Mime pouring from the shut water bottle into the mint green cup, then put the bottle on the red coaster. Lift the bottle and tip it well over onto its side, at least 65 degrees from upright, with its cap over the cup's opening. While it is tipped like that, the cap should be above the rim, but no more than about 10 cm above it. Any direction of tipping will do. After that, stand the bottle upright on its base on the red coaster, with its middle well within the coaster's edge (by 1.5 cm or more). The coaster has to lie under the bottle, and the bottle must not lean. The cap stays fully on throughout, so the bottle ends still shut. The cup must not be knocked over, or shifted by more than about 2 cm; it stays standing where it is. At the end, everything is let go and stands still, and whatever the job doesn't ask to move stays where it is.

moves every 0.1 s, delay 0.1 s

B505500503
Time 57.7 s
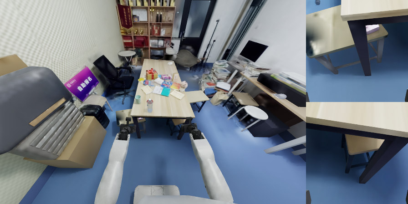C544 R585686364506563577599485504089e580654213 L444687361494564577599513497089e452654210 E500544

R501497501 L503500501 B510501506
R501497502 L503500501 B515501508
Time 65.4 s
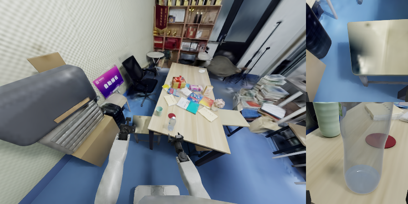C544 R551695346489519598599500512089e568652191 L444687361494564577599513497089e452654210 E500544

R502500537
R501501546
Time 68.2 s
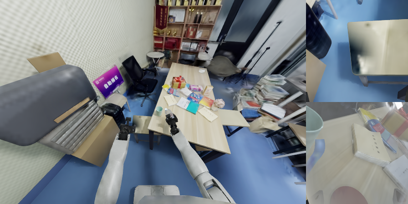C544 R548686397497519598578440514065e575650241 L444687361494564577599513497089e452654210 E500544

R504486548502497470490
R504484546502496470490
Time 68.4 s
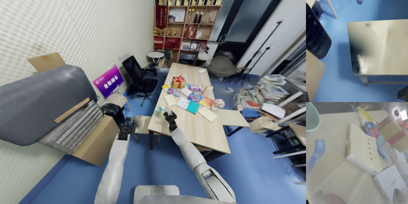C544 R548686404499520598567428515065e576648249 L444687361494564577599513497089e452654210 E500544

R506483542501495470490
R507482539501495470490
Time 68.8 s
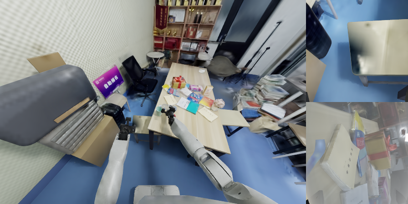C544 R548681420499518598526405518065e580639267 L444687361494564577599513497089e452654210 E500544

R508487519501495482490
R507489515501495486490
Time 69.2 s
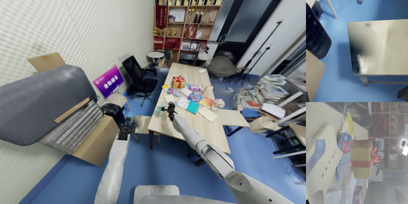C544 R550677426496518598505402518065e583635273 L444687361494564577599513497089e452654210 E500544

R500497502500499497490
R500498501
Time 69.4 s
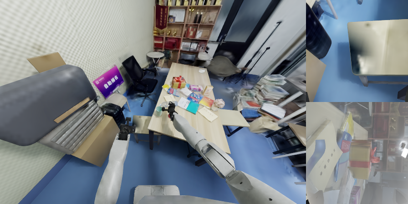C544 R550678426496519598502402519065e583634274 L444687361494564577599513497089e452654210 E500544

R500498501
R500497501
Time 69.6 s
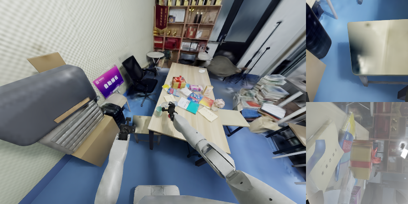C544 R550678426496519598502402519065e583634274 L444687361494564577599513497089e452654210 E500544

R500497501
hold
hold
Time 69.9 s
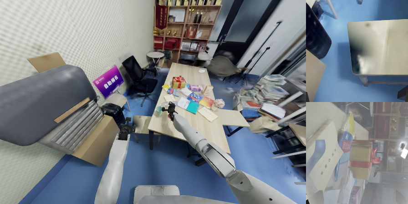C544 R550677426496519598502402519065e584634274 L444687361494564577599513497089e452654210 E500544

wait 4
R501504498500501506490
R501507497500502511490
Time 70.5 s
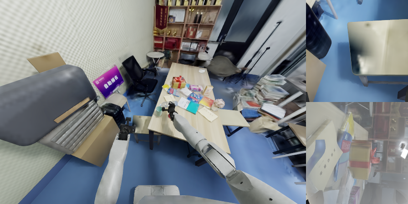C544 R551677426496518598503402518065e583634274 L444687361494564577599513497089e452654210 E500544

R503511493499503518490
R499516490499503523490
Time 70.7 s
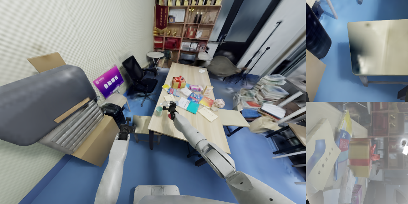C544 R553676427497517599512402517065e583635273 L444687361494564577599513497089e452654210 E500544

R499520486498504527490
R499519486498505528490
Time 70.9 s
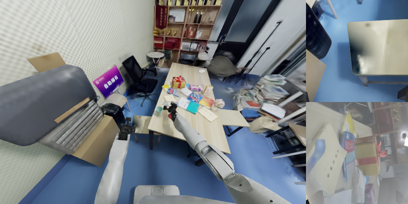C544 R554679425496517598534407517065e580637270 L444687361494564577599513497089e452654210 E500544

R501513487498505529490
R501509488499505529490
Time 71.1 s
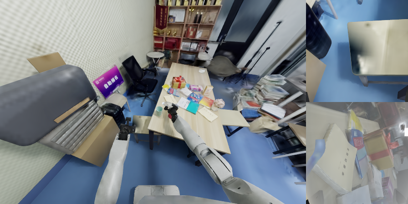C544 R556682422497518598552416517065e578639267 L444687361494564577599513497089e452654210 E500544

R500507489499504529490
R501506489499504529490
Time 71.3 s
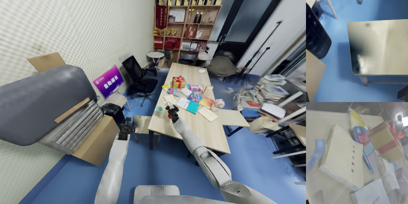C544 R557682420497518598569429515065e576641265 L444687361494564577599513497089e452654210 E500544

R501504489499504530490
R501504489499504530490
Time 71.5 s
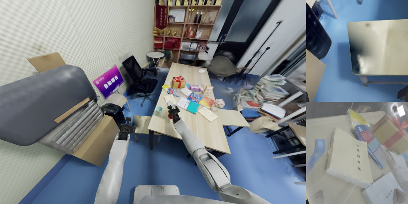C544 R559682419497518598583445512065e574642262 L444687361494564577599513497089e452654210 E500544

R501506489499504529490
R501508488499504529490
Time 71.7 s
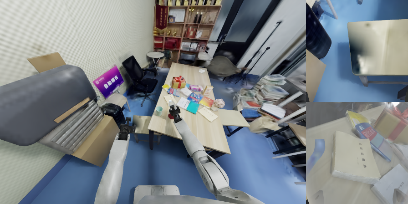C544 R561682418497518598593463510065e571643260 L444687361494564577599513497089e452654210 E500544

R500514489499504526490
R499518491499503522490
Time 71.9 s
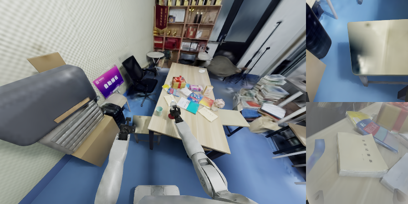C544 R562684416497518598598481507065e568644258 L444687361494564577599513497089e452654210 E500544

R497524493499502516490
R497527495499501511490
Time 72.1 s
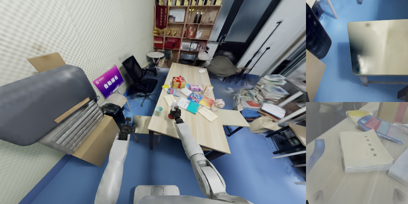C544 R562687415496518598600493505065e566644258 L444687361494564577599513497089e452654210 E500544

R496524497499500506490
R497517500
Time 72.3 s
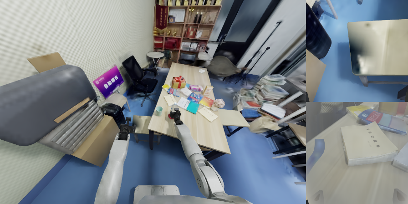C544 R562694413496520598600497505065e565644259 L444687361494564577599513497089e452654210 E500544

R498509501e504498506
R498505501e505498504
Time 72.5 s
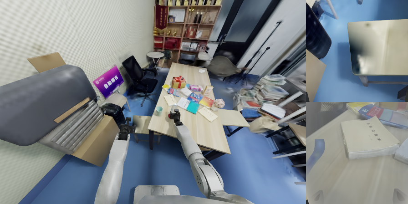C544 R562695414496519598600499504065e565643260 L444687361494564577599513497089e452654210 E500544

R498503500
R502503499
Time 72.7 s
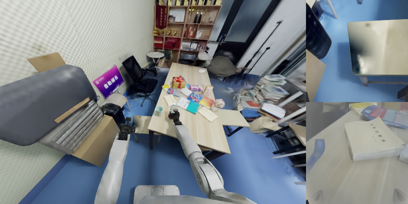C544 R560695414495518598600499506065e566643261 L444687361494564577599513497089e452654210 E500544

R501502499
R502502499
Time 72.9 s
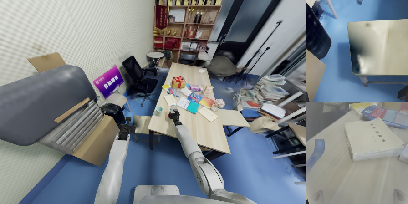C544 R560695414494518598600499506065e566643261 L444687361494564577599513497089e452654210 E500544

R501503499
R501502499
R501502499
hold
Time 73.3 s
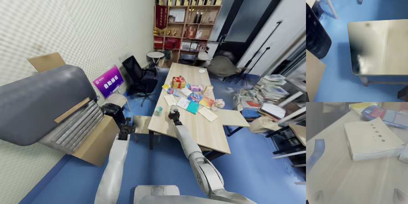C544 R560695414495518598600499506065e566643261 L444687361494564577599513497089e452654210 E500544

R501501500500500500526
R501501500500500500526
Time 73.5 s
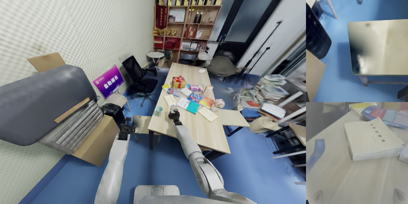C544 R560695414495518598600499506070e566643261 L444687361494564577599513497089e452654210 E500544

R500501499500500500520
R499500500
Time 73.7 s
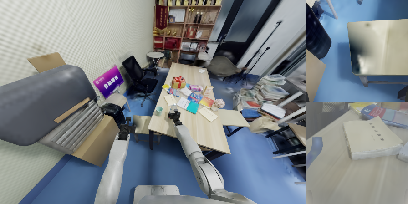C544 R561696414495518598600499506089e566643261 L444687361494564577599513497089e452654210 E500544

hold
R498499500
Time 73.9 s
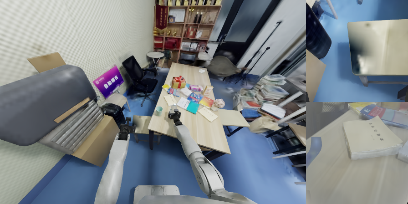C544 R561696414495518598600499505089e566643260 L444687361494564577599513497089e452654210 E500544

hold
R499500489
R500499478
R501498459
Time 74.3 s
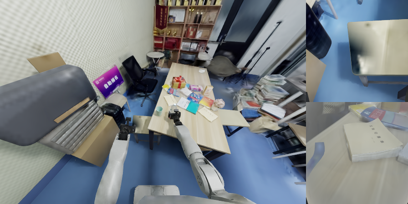C544 R560693413494517598600499506089e566644258 L444687361494564577599513497089e452654210 E500544

R504499446
R505496444e512520436
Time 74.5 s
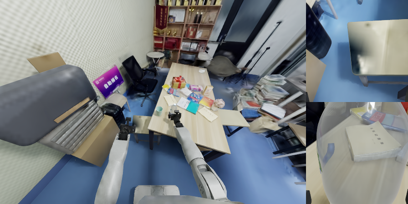C544 R560692404494517598600499506089e568649247 L444687361494564577599513497089e452654210 E500544

R505491447e513516440
R504488462e510510456
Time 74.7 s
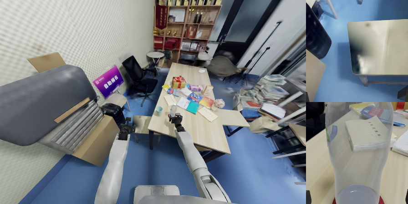C544 R562691394495518598600499505089e570652236 L444687361494564577599513497089e452654210 E500544

R502491475
R501495490
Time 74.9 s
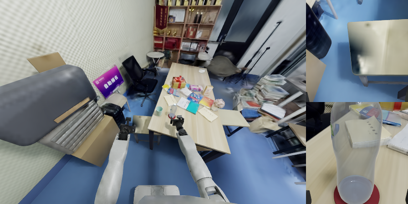C544 R562689388495518598600499505089e571653230 L444687361494564577599513497089e452654210 E500544

R500499497
hold
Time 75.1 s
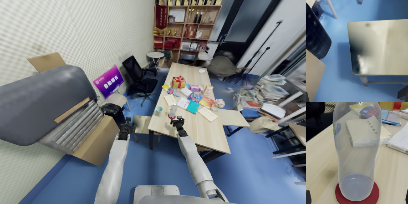C544 R562688388495518598600499505089e571653229 L444687361494564577599513497089e452654210 E500544

hold
hold
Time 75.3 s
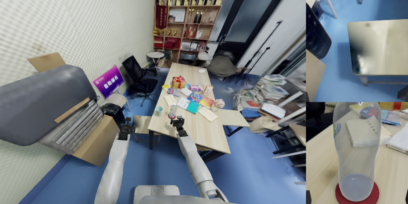C544 R562688388495518598600499505089e571653229 L444687361494564577599513497089e452654210 E500544

hold
hold
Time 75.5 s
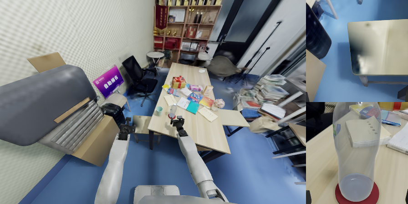C544 R562688388495518598600499505089e571653229 L444687361494564577599513497089e452654210 E500544

hold
hold
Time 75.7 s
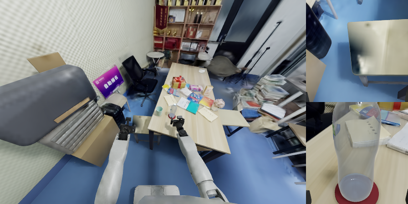C544 R562688388495518598600499505089e571653229 L444687361494564577599513497089e452654210 E500544

hold
hold
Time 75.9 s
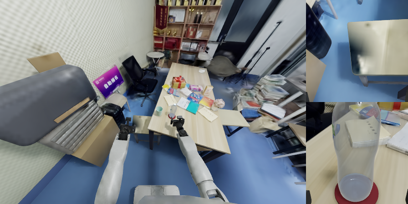C544 R562688388495518598600499505089e571653229 L444687361494564577599513497089e452654210 E500544

hold
hold
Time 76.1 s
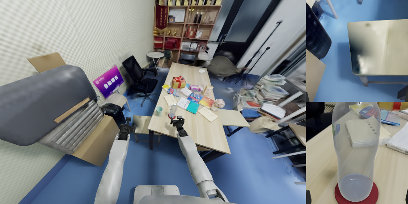C544 R562688388495518598600499505089e571653229 L444687361494564577599513497089e452654210 E500544

hold
hold
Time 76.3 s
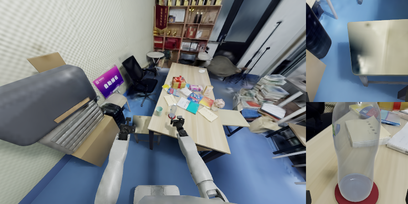C544 R562688388495518598600499505089e571653229 L444687361494564577599513497089e452654210 E500544

done
